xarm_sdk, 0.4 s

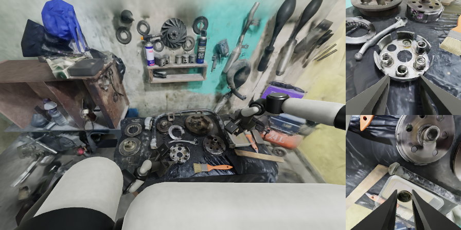R 473 -248 106, -4 5 -100, 81 59 0, 23. L 373 76 17, 50 -70 -51, -81 -58 0, 46. Base. Camera 64 63 634, 71 1 -70, 1 -100 0
right.set_servo_cartesian([472.8, -248.2, 106.1, -179.9, -3.5, 126.0])
right.set_gripper_position(215)
left.set_servo_cartesian([373.5, 76.4, 16.6, 179.6, -59.4, -53.9])
left.set_gripper_position(431)
base.move(0.0, 0.0, 0.0)

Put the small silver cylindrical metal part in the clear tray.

right.set_servo_cartesian([482.2, -299.6, 96.8, -179.9, -1.5, 116.7])
right.set_gripper_position(162)
left.set_servo_cartesian([373.5, 76.5, 16.5, 179.6, -59.5, -54.0])
left.set_gripper_position(376)
